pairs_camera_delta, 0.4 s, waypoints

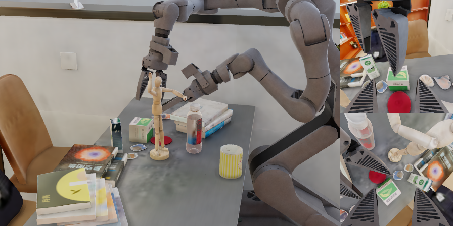R -78 -59 1876, -20 96 19, -74 -2 -67, 100. L -30 -18 1918, -83 48 27, 19 -21 96, 103. Camera 845, 0 -93 -38

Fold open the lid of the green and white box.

R: position x=+0 y=+23 z=+32 rotation rx=+12.0 ry=-20.2 rz=-11.4 grip=+1 | L: position x=-18 y=+57 z=+32 rotation rx=+3.9 ry=-0.2 rz=-4.4 grip=+1
